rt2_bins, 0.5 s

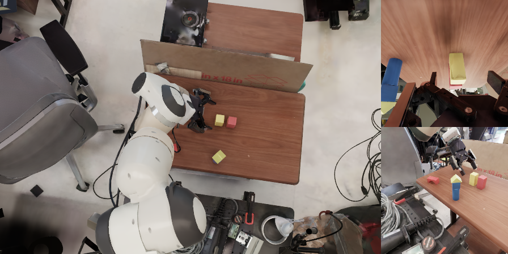R 611 67 58, 1 -67 -74, 100 2 0, 88. Camera 314 94 1239, 20 4 -98, 18 -98 0

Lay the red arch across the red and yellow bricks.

0 98 159 135 169 134 147 0
